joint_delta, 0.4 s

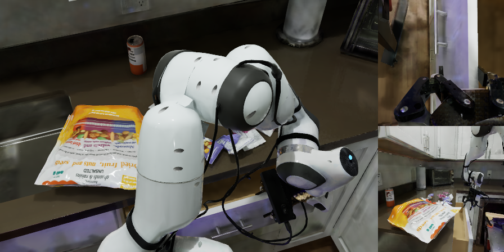R joints -15 29 -38 -137 62 127 -29, 294 -290 -55, 24 41 -88, 92 19 34, 61. Camera -316 -5 1047, 64 -7 -76, -12 -99 0

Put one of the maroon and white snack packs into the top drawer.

R540471435430438614537499
